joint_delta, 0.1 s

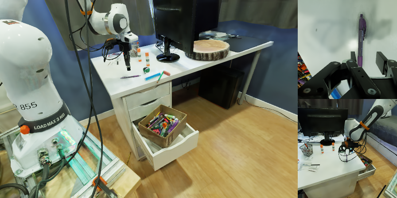R joints 15 23 6 -126 -3 149 66, 518 211 73, 1 1 -100, 66 75 1, 38. Camera -26 -501 438, 57 58 -58, 67 -74 -9

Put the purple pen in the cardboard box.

R500516500519500490502499
